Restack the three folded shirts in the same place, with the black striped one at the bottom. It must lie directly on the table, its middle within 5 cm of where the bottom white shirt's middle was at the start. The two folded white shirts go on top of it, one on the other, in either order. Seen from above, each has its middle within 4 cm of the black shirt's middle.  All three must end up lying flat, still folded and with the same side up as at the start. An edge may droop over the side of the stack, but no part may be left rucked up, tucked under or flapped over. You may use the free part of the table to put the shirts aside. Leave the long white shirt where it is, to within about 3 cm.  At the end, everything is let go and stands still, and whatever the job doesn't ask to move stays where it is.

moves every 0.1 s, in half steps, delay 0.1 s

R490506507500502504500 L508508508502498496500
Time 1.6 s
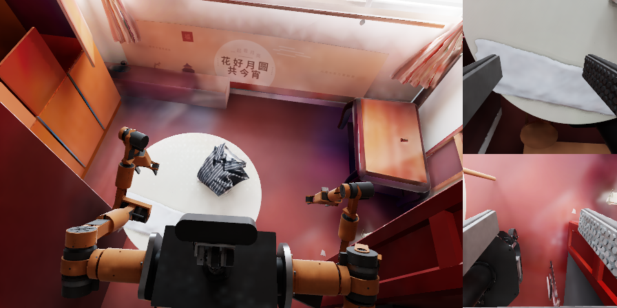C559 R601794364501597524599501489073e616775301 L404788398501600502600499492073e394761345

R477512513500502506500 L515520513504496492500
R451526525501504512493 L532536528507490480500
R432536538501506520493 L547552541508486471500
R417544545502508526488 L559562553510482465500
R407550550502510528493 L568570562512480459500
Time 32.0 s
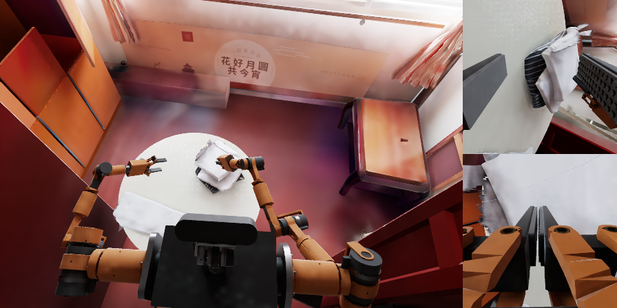C559 R485825434462579548549561438002e551760325 L415816426570556544547417530066e351765313

R500504500e512502505
hold
hold
hold
R500502500
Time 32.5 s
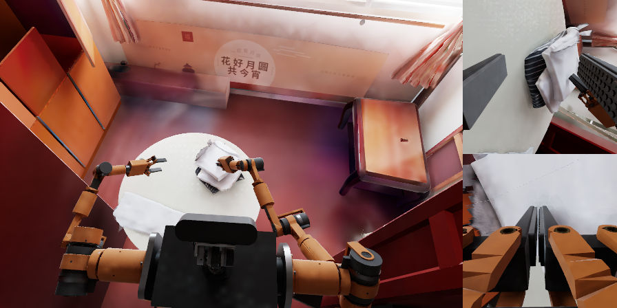C559 R485827434462579548549561438002e552761326 L415816426570556544547417530066e351765313

R500504500
R500506500
R500506500
R500504500e517502509
R500504500e519502511
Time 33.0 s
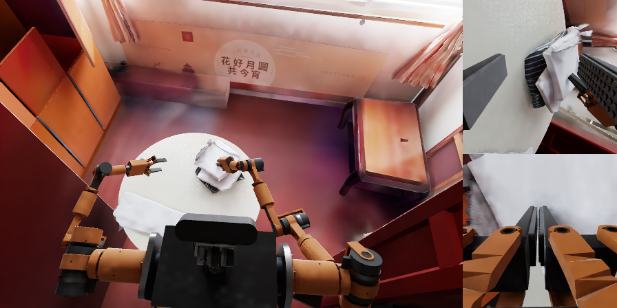C559 R485828434462579548549561438002e553761326 L415816426570556544547417530066e351765313

R502506502
R500506500
R502506500
R502506500
R500506498
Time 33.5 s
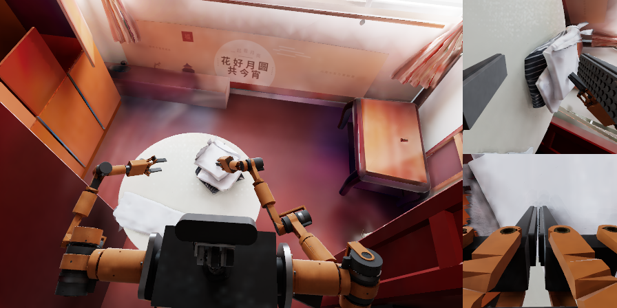C559 R484828435462579548549562438002e555761327 L415816426570556544547417530066e351765313

R500500500
R500500500
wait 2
R500506500
R502510500
R501506490
R503502484
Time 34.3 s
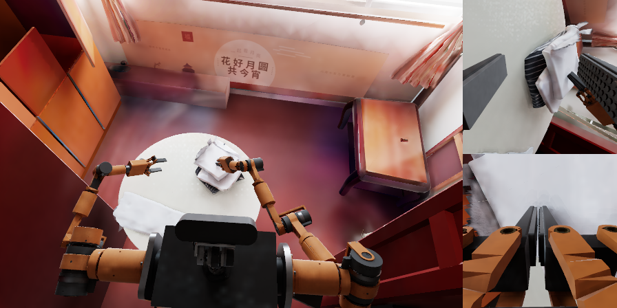C559 R484829435461578549548562438002e555761327 L415816426570556544547417530066e351765313

R505504476
R504504470e523524481
R504504466e527524480
R508506467
R505502478500500500505
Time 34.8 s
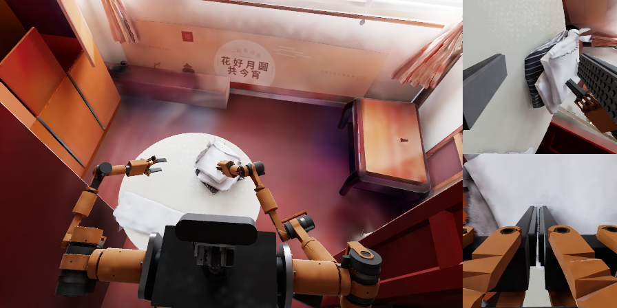C559 R485829428462578549549562439002e558766323 L415816426570556544547417530066e351765313

R503496490500500500505
R502474494500500500514
R502452498500500500514e515496513
R515456483500500500522e528508502
R528466468500500500515
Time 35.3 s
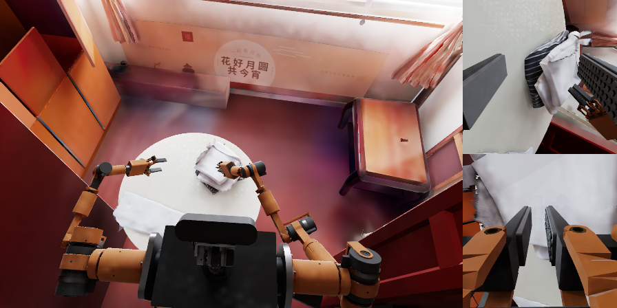C559 R487822425462579549549562438016e562769320 L415816426570556544547417530066e351765313

R545486443498500500523
R558494428500500500515
R563498422500500500523
R565500420500500498516
R562500424500500498523
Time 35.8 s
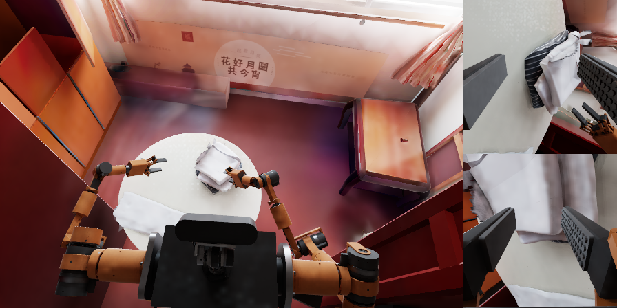C559 R500818408462579549549562439049e573777308 L415816426570556544547417530066e351765313

R558498428498500500515
R541500451498500500513
R524502470500500500506
R509500485
hold
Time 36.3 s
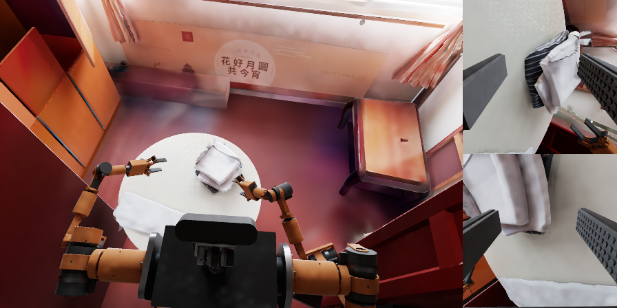C559 R511817395462579548549561438070e582782296 L415816426570556544547417530066e351765313

hold
hold
hold
hold
hold
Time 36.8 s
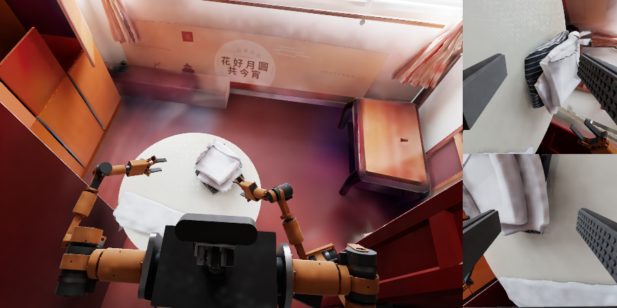C559 R511818394462579548549561438070e582783295 L415816426570556544547417530066e351765313

hold
hold
hold
hold
hold
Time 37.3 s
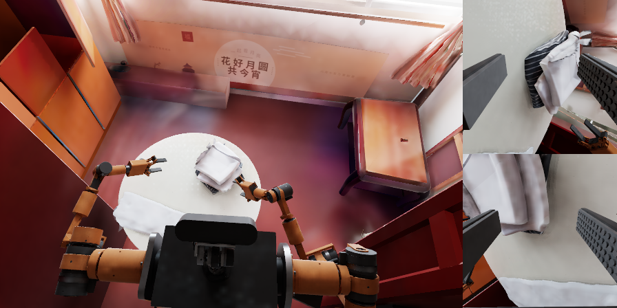C559 R511818394462579548549561438070e582783295 L415816426570556544547417530066e351765313

hold
hold
hold
hold
hold
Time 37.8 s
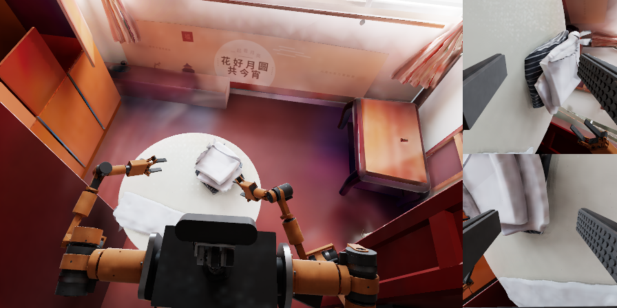C559 R511818394462579548549561438070e582783295 L415816426570556544547417530066e351765313

done
